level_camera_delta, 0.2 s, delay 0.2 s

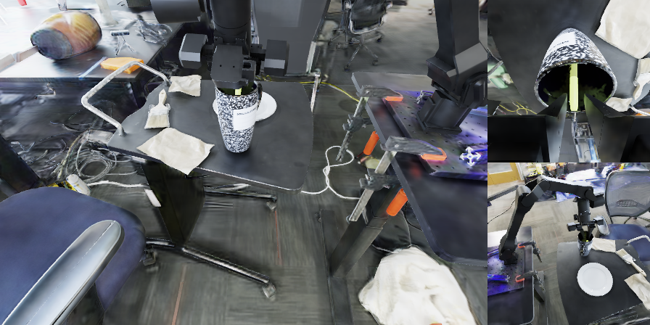R -13 216 463, 3 91 41, -99 -3 13, 22. Camera 376, 0 69 72, 100 -1 0

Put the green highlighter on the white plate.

R501511502499504498499
